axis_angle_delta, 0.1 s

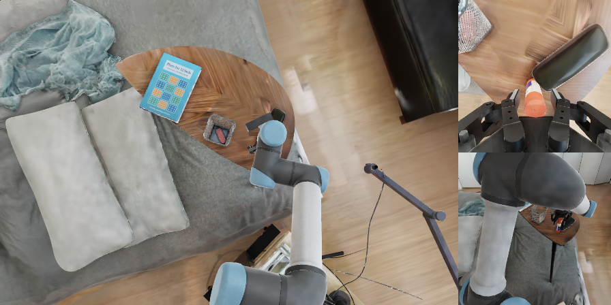R 433 -445 49, 1 0 -100, -33 -94 0, 48. Camera 401 -231 1361, 8 -8 -99, -71 -70 0

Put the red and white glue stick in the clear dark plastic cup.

position: 0.0 0.1 -0.3; rotation: 0.83 0.54 0.15 0.3; gripper: 4.8
